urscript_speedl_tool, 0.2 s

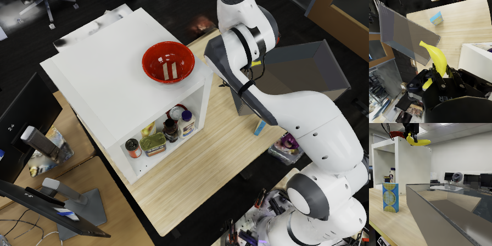R 182 714 624, 19 95 26, -77 31 -55, 35. Camera 1078, 1 89 45, 100 -1 0

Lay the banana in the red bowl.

speedl(in_tool([-0.017, 0.067, -0.203, 0.14, -0.36, -0.92]), a=5)
rq_move(255)
